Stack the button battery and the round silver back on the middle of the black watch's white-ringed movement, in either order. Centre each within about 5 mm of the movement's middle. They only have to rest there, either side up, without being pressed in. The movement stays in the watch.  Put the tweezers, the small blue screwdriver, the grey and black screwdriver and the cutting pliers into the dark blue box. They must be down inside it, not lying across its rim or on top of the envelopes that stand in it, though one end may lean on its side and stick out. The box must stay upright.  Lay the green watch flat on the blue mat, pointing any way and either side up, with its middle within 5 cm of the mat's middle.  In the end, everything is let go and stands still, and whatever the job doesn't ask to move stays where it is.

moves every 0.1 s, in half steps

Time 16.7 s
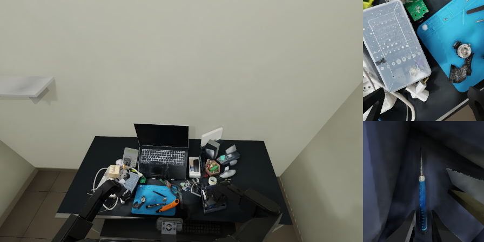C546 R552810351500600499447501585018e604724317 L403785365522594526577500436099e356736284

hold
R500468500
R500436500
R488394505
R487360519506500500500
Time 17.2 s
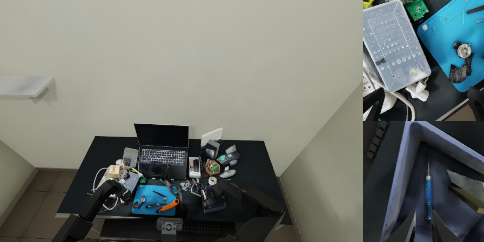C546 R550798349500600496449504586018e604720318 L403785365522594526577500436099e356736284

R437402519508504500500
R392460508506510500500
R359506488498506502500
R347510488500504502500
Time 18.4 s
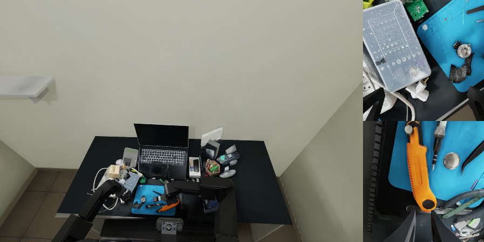C546 R476795350500600500477500597018e552726347 L403785365522594526577500436099e356736284

R364516501500516500500e363494517
R376518503502512496500
R408524511502510498500
R441540511500510500500
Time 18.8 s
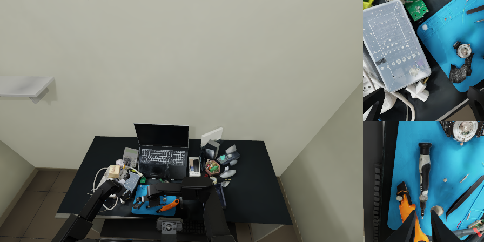C546 R452798349499600500483500598018e529727348 L403785365522594526577500436099e356736284

R480550507498508498500e462506494
R503546510500504496500e478500497
R507524510
R498512506
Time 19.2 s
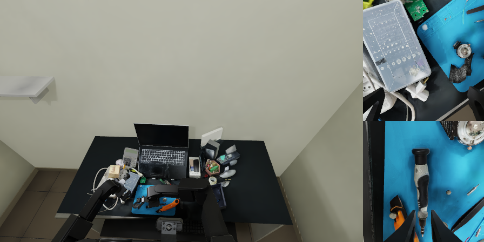C546 R452806350500600499486501599018e525729347 L403785365522594526577500436099e356736284

R496504504
R498502504
hold
hold
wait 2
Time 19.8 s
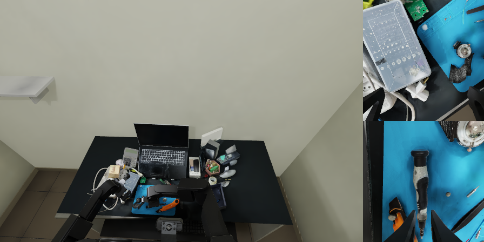C546 R452807350500600499486501599018e524728347 L403785365522594526577500436099e356736284

hold
hold
hold
R498502500502500500519
R494508498502500500519
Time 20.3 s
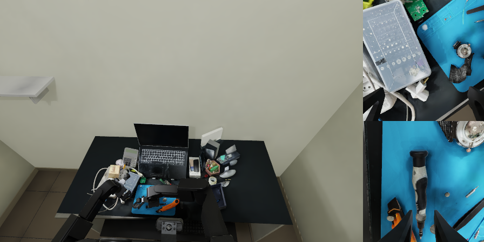C546 R451807350500600500485500599030e524729347 L403785365522594526577500436099e356736284

R492512494500498500511
R494516492
R496516492
R500512492
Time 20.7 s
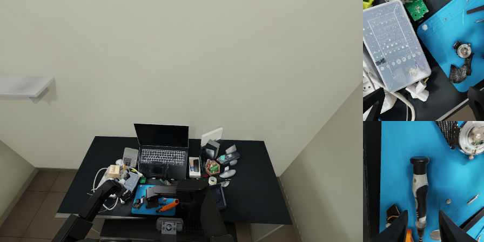C546 R450809350500600500485500599036e522729346 L403785365522594526577500436099e356736284

R500506496
R500502496
R500502496
R500502496
R500502496
R500502496
R500502496
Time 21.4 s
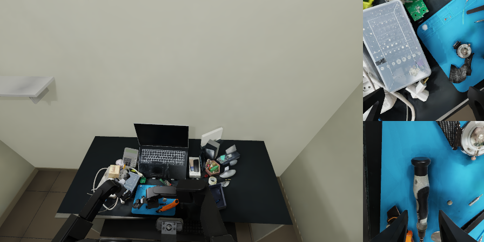C546 R450810350500600500485500599036e522730346 L403785365522594526577500436099e356736284

hold
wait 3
R500506500
R500512500
R502518500
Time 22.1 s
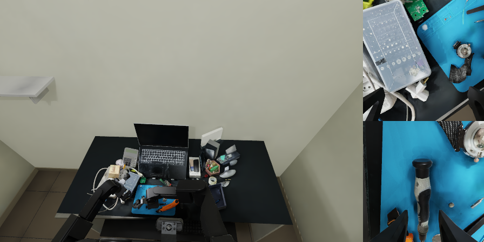C546 R450811349500600500485500599036e522730346 L403785365522594526577500436099e356736284

R502518500
R500518500
R500512502
R500506502
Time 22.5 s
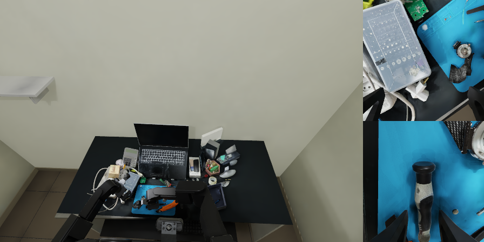C546 R450813349500600499485501599036e521732345 L403785365522594526577500436099e356736284

hold
hold
hold
R500500502502500500465
R502500502502500500465
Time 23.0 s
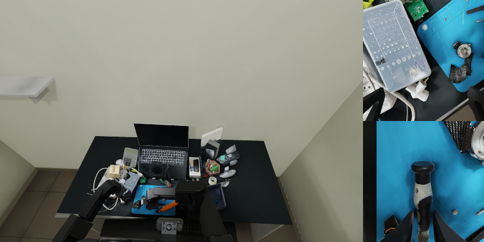C546 R450813349500600500485500599020e521732345 L403785365522594526577500436099e356736284

R500500500500500500479
R500500500500500500484
R500500500500500500484
R502500500500500500484
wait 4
R502472502
R502442502
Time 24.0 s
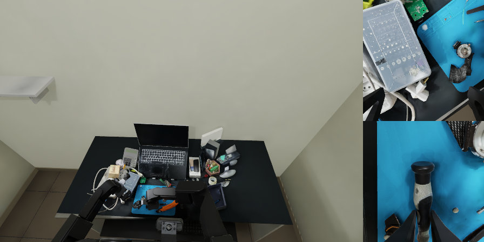C546 R450812348502600500485501599017e522730346 L403785365522594526577500436099e356736284

R516406499498494502490
R541384514502490504490
R589416521502482504490
R619454516500474504490
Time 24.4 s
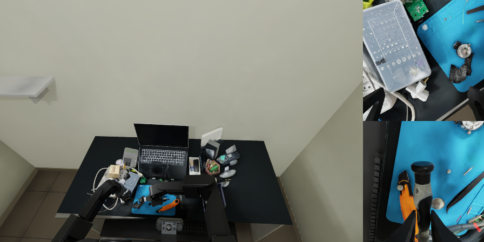C546 R461797350501600500475501597017e534721350 L403785365522594526577500436099e356736284

R637478511500474502490e623446511
R639480513502474500490e616442504
R637476517504470498490
R633478515502472500490
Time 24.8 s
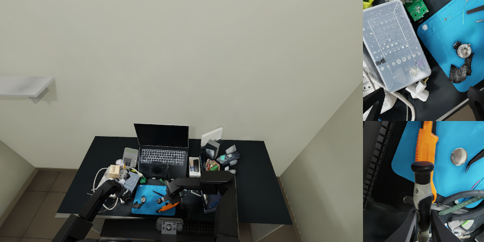C546 R487794351500600499455501589017e557713349 L403785365522594526577500436099e356736284

R637482515502474500490
R635478515502474500490
R635478515504476500490
R633478515504476500490e609482448
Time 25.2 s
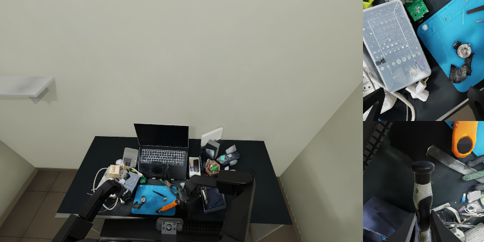C546 R515793353502600499437502578017e577706343 L403785365522594526577500436099e356736284

R633478513502476500490e607490440
R625478517502478504490
R618486506498478502490
R612488502498480504490
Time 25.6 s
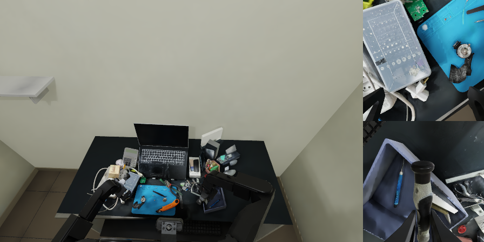C546 R541790357502600500424502564017e595704332 L403785365522594526577500436099e356736284

R582506502500484504490
R556524495500490502490
R526546493500492502490e502500498
R509558487e490512509
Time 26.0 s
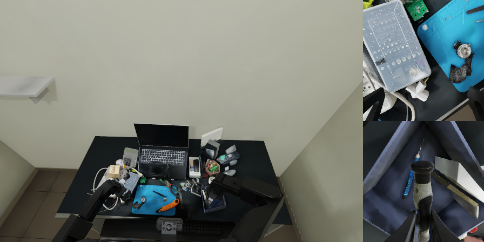C546 R551796357500600501419499559017e600704327 L403785365522594526577500436099e356736284

R510560493
R506562502
R500554500
R500542500
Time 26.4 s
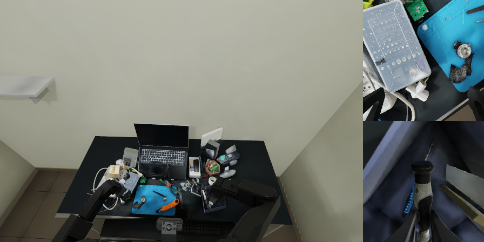C546 R552806356500600500419500559017e598709328 L403785365522594526577500436099e356736284

R502526506
R502518506
R500510504
R498506504
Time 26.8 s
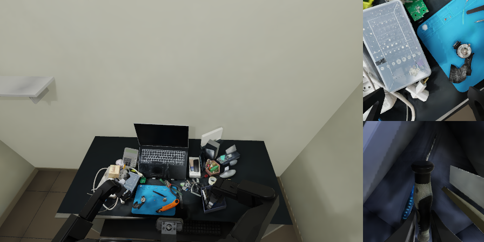C546 R552809356500600500419500559017e598710328 L403785365522594526577500436099e356736284

R498504504
R498502504
hold
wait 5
R500500500500500500514
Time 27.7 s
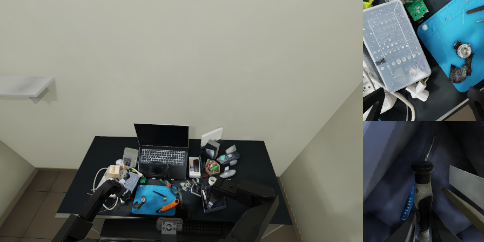C546 R552809356500600500419500559017e597711329 L403785365522594526577500436099e356736284

R500500500500500500510
R500500500500500500509
hold
hold
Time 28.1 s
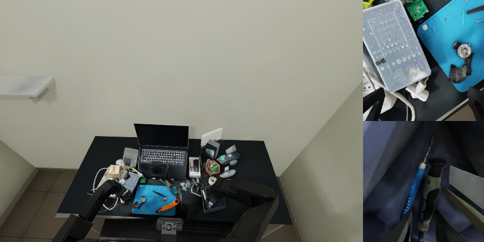C546 R552809356500600500419500559026e597711329 L403785365522594526577500436099e356736284

hold
R500470500
R500440500
R484396503
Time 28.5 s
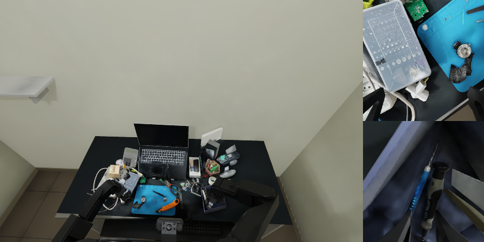C546 R552805354502600497419504559026e597709329 L403785365522594526577500436099e356736284

R479362515504500504500
R433400522506524504500
R389454524506546504500
R365508523502550504500
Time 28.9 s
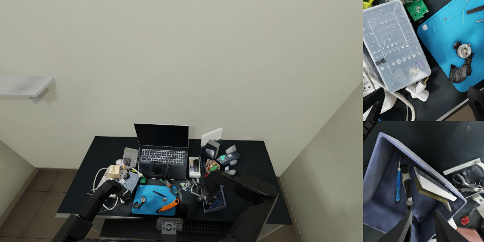C546 R536788359500600501435499576026e595706331 L403785365522594526577500436099e356736284

R371522519498548498500
R381520516496548496500
R379516521500548498500
R375518519500548500500
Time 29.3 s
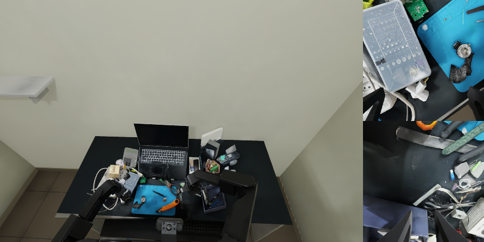C546 R510791363501600502467498594026e576711343 L403785365522594526577500436099e356736284

R374522509496548500500
R370522509496548502500
R367516513498548502500
R367514515498550502500
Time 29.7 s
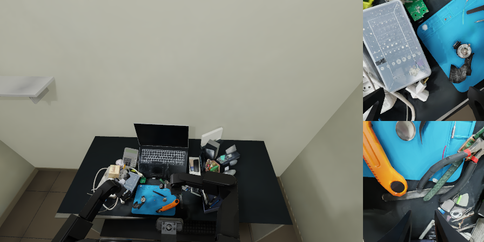C546 R485796366502600502502498600026e555720348 L403785365522594526577500436099e356736284

R365516517498550502500
R371516515496548502500
R379516515496548502500
R419532512498534502500e405510493
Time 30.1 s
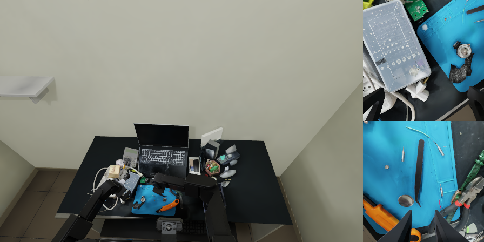C546 R459799369500600501534499594026e533727348 L403785365522594526577500436099e356736284

R454548508498520500500e431506492
R497548510500510494500
R513542511498508496500
R512530503
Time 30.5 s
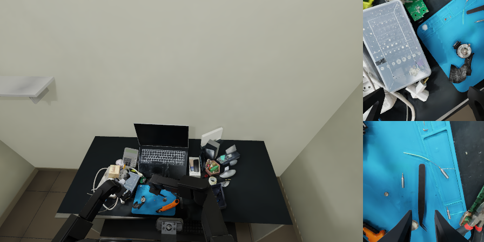C546 R455807370501600501540499592026e525729347 L403785365522594526577500436099e356736284

R508520502
R502508500
R500504498
R500502496
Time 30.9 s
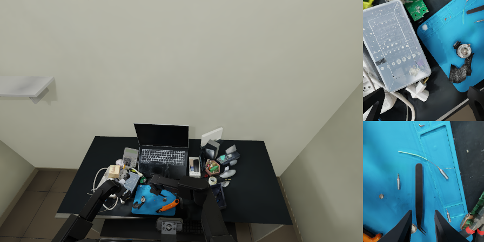C546 R456808370501600500540499591026e524730346 L403785365522594526577500436099e356736284

R500502496
R500502496
R500502496
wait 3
R498510496500500502508
R498518496500500502508
R502524494500502498505
R502520498
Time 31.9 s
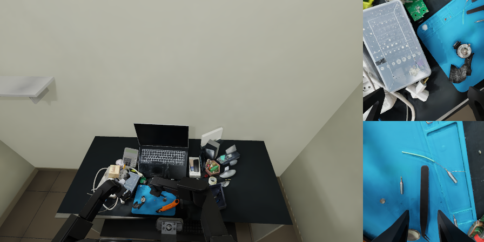C546 R455812369501600499541500591033e523731346 L403785365522594526577500436099e356736284

R500516500
R502514504
R504516504
R504512504
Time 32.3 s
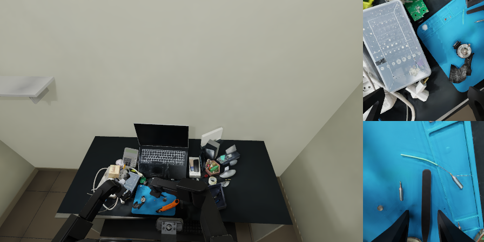C546 R455814368501600499541500591033e522732345 L403785365522594526577500436099e356736284

R502506502
R502502504
R502502504
R502502504
R502502504
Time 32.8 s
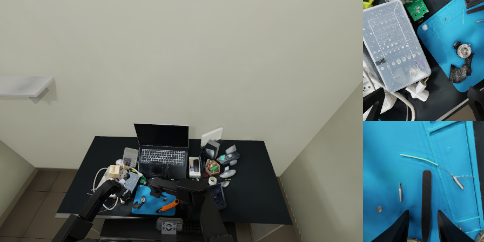C546 R455815368501600500541500591033e522733345 L403785365522594526577500436099e356736284

hold
hold
hold
R502502502500502500468
R502502502500502500468
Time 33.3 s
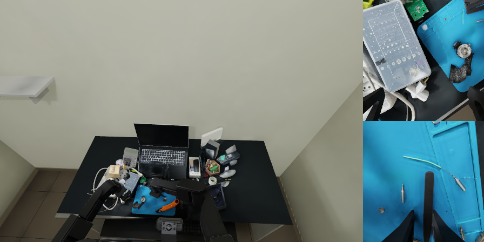C546 R455815368501600500541500591015e522733345 L403785365522594526577500436099e356736284

R506502504500502500481
R506502502500502500492
R504500500500500500492
R502500500500500500492
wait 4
R502470500
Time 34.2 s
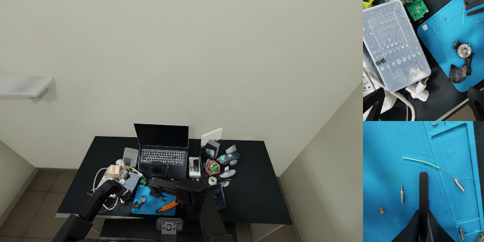C546 R455815368501600500541500591009e523732345 L403785365522594526577500436099e356736284

R502438500
R514396499500494504492
R518362503502488506492
R564392497502476508492
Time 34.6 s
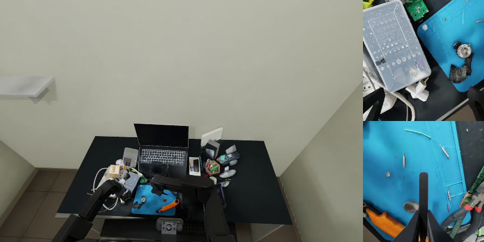C546 R462799368503600500538499593009e533726348 L403785365522594526577500436099e356736284

R601440483502466506492
R635472473500464502492e634446505
R637480473500464500492e626438497
R629468477502462500492
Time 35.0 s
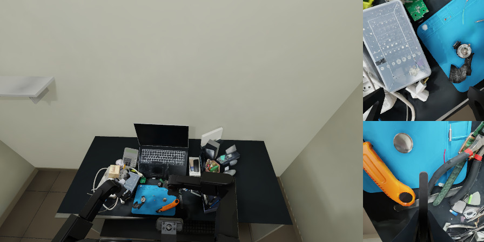C546 R488796363501600499515501599009e558717348 L403785365522594526577500436099e356736284

R623470479502464502492
R631478475502464500492
R633476477502466500492
R631472481502466502492
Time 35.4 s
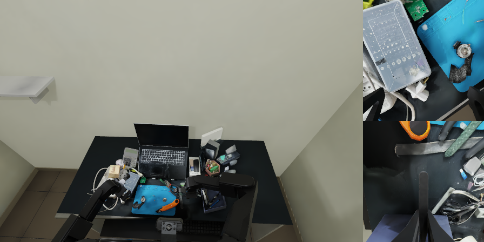C546 R514794358500600499490501599009e580709341 L403785365522594526577500436099e356736284

R629474483502466502492
R631476483502468500492
R631476483502468500492e590472429
R611486486502472500492e575486434
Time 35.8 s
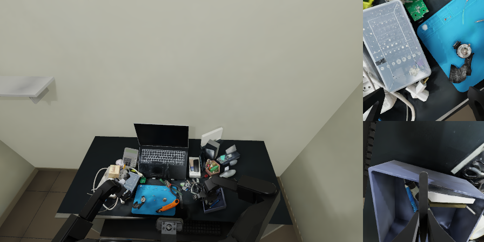C546 R542792354502600499465501594009e598703329 L403785365522594526577500436099e356736284

R588496491502478504492
R547528487498484502492
R520544495
R504556500
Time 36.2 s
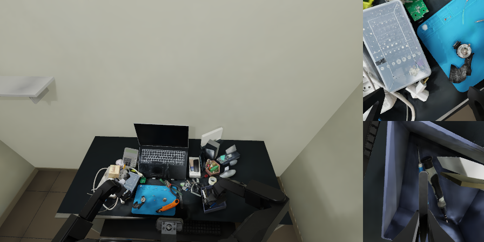C546 R553798351501600499457501590009e604705323 L403785365522594526577500436099e356736284

R498558506
R492546508
R486536509
R489522511
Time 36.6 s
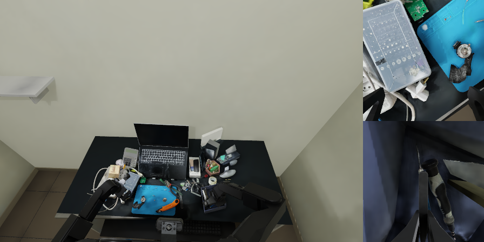C546 R554807351501600499458501591009e603710323 L403785365522594526577500436099e356736284

R490516509
R490506509e494514502
R488500509e496510500
R486498507
